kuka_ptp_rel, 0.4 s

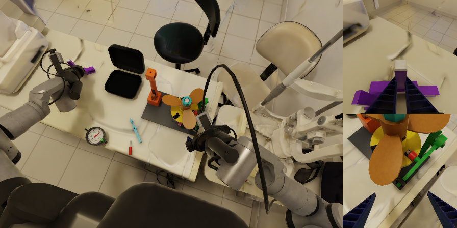R joints -46 -50 43 -134 -46 83 -56, 354 -61 104, 42 37 -83, 68 -73 2, 103. L joints -23 72 -39 -76 4 36 -10, 498 613 52, 71 50 -50, 60 -80 5, 16. Camera 163 0 786, 32 10 -94, 31 -95 0

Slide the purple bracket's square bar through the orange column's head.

R: GRIP(103.2)
L: PTP_REL {A1 4.26, A2 10.78, A3 2.04, A4 -11.44, A5 8.78, A6 -1.79, A7 -1.95}
L: GRIP(0.0)
